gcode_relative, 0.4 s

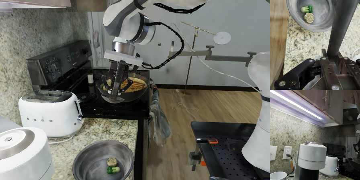R 580 -115 183, 20 31 -93, 97 6 23, 19. Camera 462 489 491, 4 -91 -41, -100 -5 0

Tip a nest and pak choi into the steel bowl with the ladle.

G91 G1 X9.3 Y-57.4 Z8.0 A-6.1 B5.1 C-8.3 S0.0
